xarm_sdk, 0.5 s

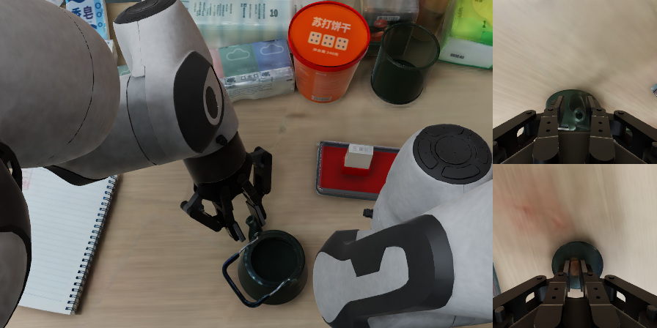R 368 -190 33, -2 0 -100, -99 12 2, 10. L 416 -5 51, -36 -34 -87, 69 -73 0, 28. Camera 89 -28 898, 44 3 -90, 7 -100 0
right.set_servo_cartesian([367.7, -189.9, 32.9, 178.9, 0.0, -96.8])
right.set_gripper_position(104)
left.set_servo_cartesian([416.1, -4.5, 51.0, 179.7, 29.6, 43.2])
left.set_gripper_position(277)

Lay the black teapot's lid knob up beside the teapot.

right.set_servo_cartesian([376.4, -190.3, 25.0, 179.8, 0.0, -97.0])
right.set_gripper_position(4)
left.set_servo_cartesian([412.3, -3.0, 50.8, 180.1, 30.3, 43.4])
left.set_gripper_position(497)
